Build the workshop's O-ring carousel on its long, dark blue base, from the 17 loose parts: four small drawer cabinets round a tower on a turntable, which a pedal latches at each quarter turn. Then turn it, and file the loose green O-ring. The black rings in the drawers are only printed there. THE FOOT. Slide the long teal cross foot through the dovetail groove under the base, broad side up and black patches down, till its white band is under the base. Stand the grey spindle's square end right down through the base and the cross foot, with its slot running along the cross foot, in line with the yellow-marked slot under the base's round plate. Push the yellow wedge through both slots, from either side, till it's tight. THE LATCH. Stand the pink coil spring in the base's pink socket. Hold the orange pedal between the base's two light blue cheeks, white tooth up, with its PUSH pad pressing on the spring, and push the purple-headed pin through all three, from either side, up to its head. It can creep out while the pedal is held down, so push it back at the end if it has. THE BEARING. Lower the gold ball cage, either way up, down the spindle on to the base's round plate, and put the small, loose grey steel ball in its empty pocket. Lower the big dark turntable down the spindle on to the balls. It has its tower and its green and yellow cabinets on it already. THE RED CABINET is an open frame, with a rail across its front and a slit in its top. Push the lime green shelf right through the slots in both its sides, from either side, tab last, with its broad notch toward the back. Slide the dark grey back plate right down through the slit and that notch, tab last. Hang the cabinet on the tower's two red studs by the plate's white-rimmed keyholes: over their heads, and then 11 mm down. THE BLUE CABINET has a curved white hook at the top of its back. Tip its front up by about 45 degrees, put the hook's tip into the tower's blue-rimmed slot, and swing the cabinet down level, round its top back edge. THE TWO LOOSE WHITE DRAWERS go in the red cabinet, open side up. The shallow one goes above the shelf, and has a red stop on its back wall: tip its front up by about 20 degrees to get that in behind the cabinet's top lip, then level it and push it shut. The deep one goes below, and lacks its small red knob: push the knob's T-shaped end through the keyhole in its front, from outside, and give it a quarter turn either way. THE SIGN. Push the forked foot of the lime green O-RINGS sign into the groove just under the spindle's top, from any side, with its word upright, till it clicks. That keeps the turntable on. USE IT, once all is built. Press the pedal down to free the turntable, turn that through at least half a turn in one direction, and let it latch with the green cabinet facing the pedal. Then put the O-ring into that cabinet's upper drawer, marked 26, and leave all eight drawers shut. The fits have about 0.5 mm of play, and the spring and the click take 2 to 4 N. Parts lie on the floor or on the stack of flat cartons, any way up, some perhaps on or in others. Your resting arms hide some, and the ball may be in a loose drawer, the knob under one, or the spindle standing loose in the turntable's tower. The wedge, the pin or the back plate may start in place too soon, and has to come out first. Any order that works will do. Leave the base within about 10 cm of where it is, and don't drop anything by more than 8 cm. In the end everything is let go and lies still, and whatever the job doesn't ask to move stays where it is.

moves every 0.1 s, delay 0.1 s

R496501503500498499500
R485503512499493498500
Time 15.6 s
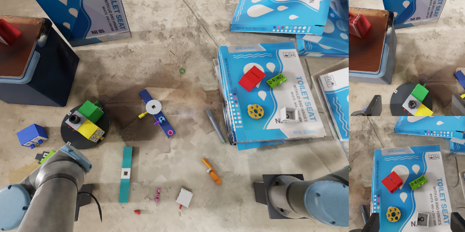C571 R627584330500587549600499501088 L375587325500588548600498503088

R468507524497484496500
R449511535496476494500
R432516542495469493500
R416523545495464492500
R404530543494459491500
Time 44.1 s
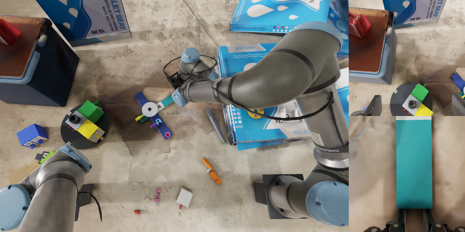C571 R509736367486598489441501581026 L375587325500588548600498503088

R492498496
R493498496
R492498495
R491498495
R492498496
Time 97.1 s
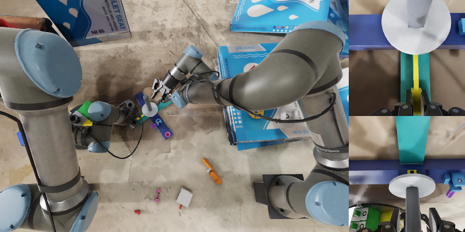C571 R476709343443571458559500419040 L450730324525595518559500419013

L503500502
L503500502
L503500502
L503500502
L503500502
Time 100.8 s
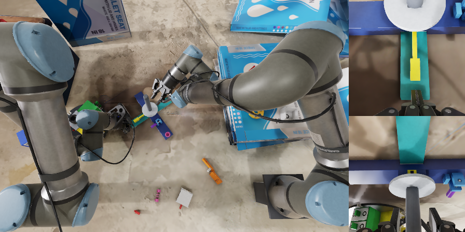C571 R476709343443571458559500419040 L444729319530593522559500419000

L505502504
L506500504
L505500504
L505499504
L505499503
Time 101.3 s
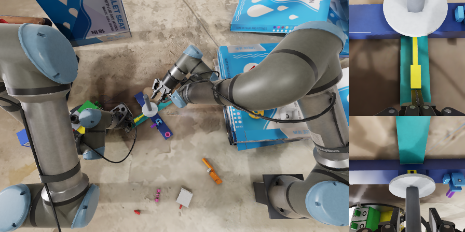C571 R476709343443571458559500419040 L446730320530593522559500419000

L505498503
L504498503
L503499503
L503499503
L503499502
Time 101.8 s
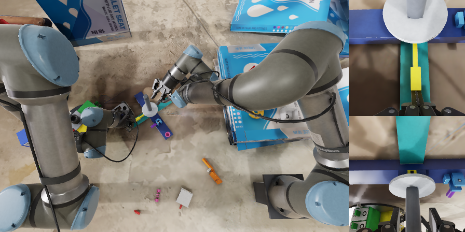C571 R476709343443571458559500419040 L447730321530593522559500419000

L503499502
L503499502
L503499502
L503499502
L502499502
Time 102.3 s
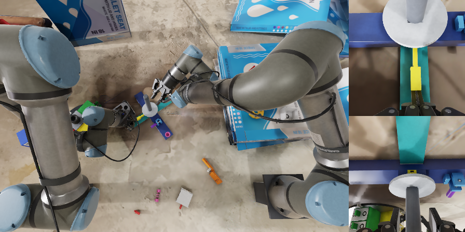C571 R476709343443571458559500419040 L448730322530593522559500419000

L502499502
L502499502
L503499502
L503499502
L503499503
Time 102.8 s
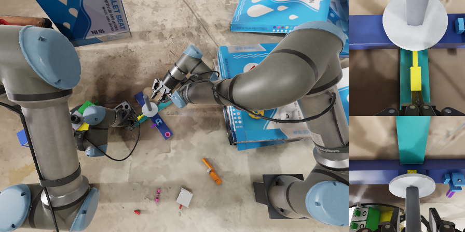C571 R476709343443571458559500419040 L449729323530593522559500419000

L503499503
L502499502
L502499501
hold
L501499501
hold
L501499501
L501499501
L501499501
L496487498
L492476494
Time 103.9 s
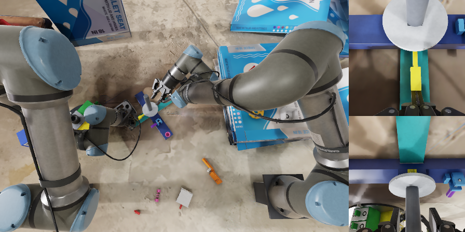C571 R476709343443571458559500419040 L450729323530593522559500419000

L487467491
L487468491
L492479495
L497492498
hold
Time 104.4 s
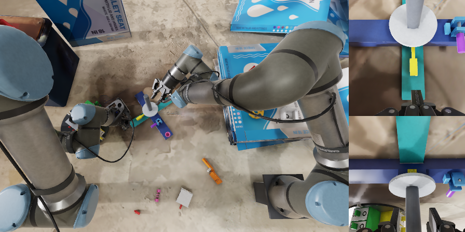C571 R476709343443571458559500419040 L445717320530593522559500419000

hold
hold
hold
R506499498
R522496491
R543492481
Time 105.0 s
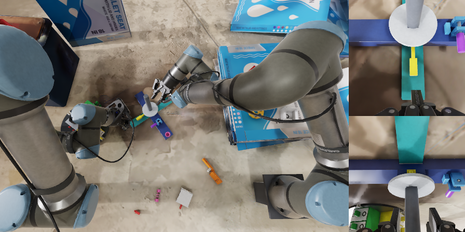C571 R478709342443571458559499419040 L445718320530593522559500419000

R561489470
R572487462
R576486456
R571486456
R557488461
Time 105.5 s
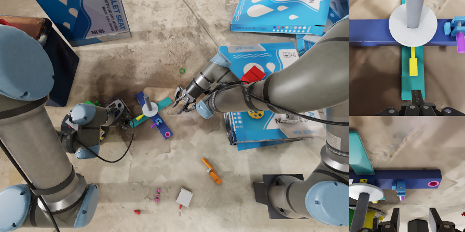C571 R507704327443571458559499419040 L445718320530593522559500419000

R537492474
R516496488
R504499497
hold
hold
